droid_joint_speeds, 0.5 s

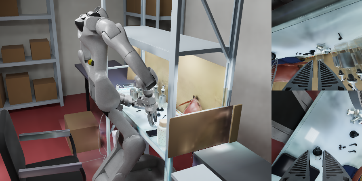R joints -56 -46 -86 -117 -46 -41 55, 347 -65 34, 25 14 -96, 78 56 28, 45. L joints 89 50 77 -97 154 23 -54, 354 126 76, 89 -17 -41, 24 96 14, 16. Camera -409 -1583 893, 35 87 -34, 93 -38 0

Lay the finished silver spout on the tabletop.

[0.02, -0.10, 0.00, -0.22, -0.06, -0.08, 0.12, 0.61, 0.00, 0.00, 0.00, 0.00, 0.00, 0.00, 0.00, 0.87]
